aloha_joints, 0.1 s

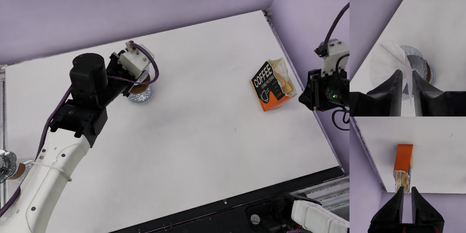R joints -27 76 74 -56 -17 -24, 290 -413 215, 60 2 -80, -4 100 0, 13. L joints -28 107 90 -8 14 29, 482 25 234, 67 -62 -41, -75 -57 -35, 13. Camera 138 -3 781, 31 -8 -95, -25 -97 0
[-0.488, 1.874, 1.576, -0.139, 0.252, 0.502, 0.14, -0.469, 1.330, 1.294, -0.976, -0.290, -0.415, 0.15]

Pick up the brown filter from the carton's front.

[-0.486, 1.872, 1.569, -0.128, 0.257, 0.495, 0.14, -0.469, 1.330, 1.294, -0.976, -0.290, -0.415, 0.15]
